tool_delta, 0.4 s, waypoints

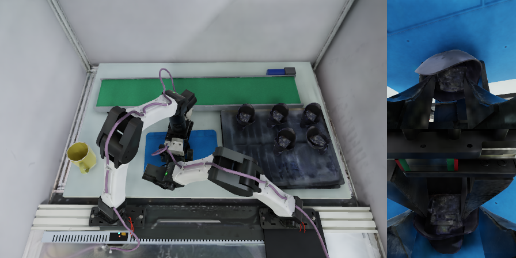R -72 924 441, 18 23 96, 98 -3 -18, 76. L -77 907 446, 5 100 -6, 97 -7 -22, 39. Camera 950, -2 86 50, 100 2 0

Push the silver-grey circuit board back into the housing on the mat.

R500500500500500500486 L500500506500499500518
